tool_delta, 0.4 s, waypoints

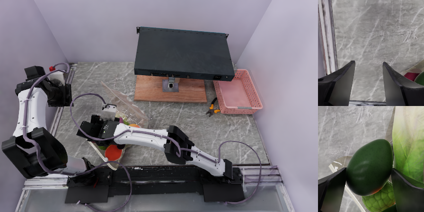R -252 762 325, -26 68 69, 94 33 3, 68. L -422 687 421, -2 87 49, 100 0 5, 44. Camera 855, 2 86 52, 100 -2 0

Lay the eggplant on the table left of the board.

R498501503499499500459 L500500500500500500499
